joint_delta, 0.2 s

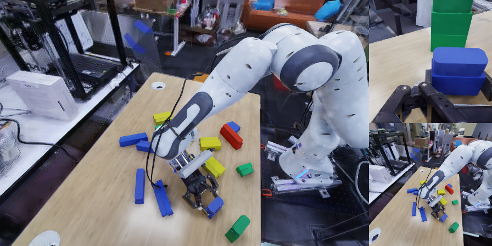R joints 10 41 2 -110 44 95 21, 368 263 27, -72 58 -39, 63 78 0, 63. Camera 467 513 693, 7 -69 -72, -98 -16 5

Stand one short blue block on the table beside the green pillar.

R500498500495500502498520
